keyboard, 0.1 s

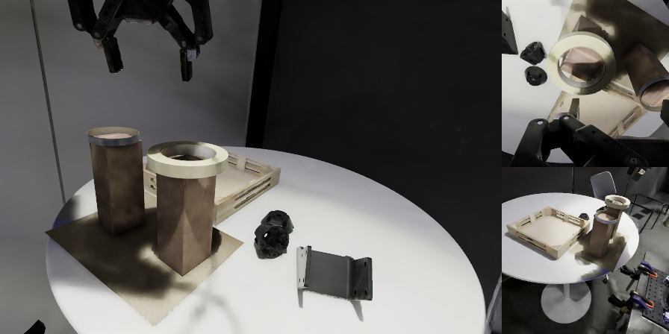R -122 22 336, 3 95 30, -100 0 10, 84. Camera 313, 4 36 93, 99 -12 0

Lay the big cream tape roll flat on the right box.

esc
